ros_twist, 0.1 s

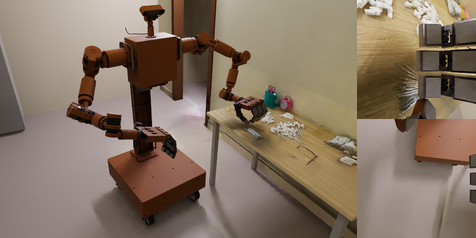R 459 -318 107, -16 -45 -88, -71 -57 41, 114, tips -128 -31 147, -224 -160 110, -202 -193 104, -174 -219 95. L 529 473 58, 13 8 -99, 81 57 15, 4, tips -136 70 118, -103 75 109, -78 99 109, -56 123 98. Base. Camera 1596 -905 987, -72 51 -47, 58 81 0

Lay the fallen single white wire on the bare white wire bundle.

right_twist: {linear: {x: 0.000, y: 0.000, z: 0.000}, angular: {x: 0.00, y: 0.00, z: 0.00}}
right_gripper: {position: 0.114}
right_thumb: {thumb_x: 0.000, thumb_y: 0.000, thumb_z: 0.000}
right_index: {index_x: 0.000, index_y: 0.000, index_z: 0.000}
right_middle: {middle_x: 0.000, middle_y: 0.000, middle_z: 0.000}
right_ring: {ring_x: 0.000, ring_y: 0.000, ring_z: 0.000}
left_twist: {linear: {x: 0.005, y: 0.003, z: -0.061}, angular: {x: 0.00, y: 0.00, z: 0.00}}
left_gripper: {position: 0.003}
left_thumb: {thumb_x: 0.000, thumb_y: 0.000, thumb_z: 0.000}
left_index: {index_x: 0.000, index_y: 0.000, index_z: 0.000}
left_middle: {middle_x: 0.000, middle_y: 0.000, middle_z: 0.000}
left_ring: {ring_x: 0.000, ring_y: 0.000, ring_z: 0.000}
cmd_vel: {linear: {x: 0.000, y: 0.000}, angular: {z: 0.00}}
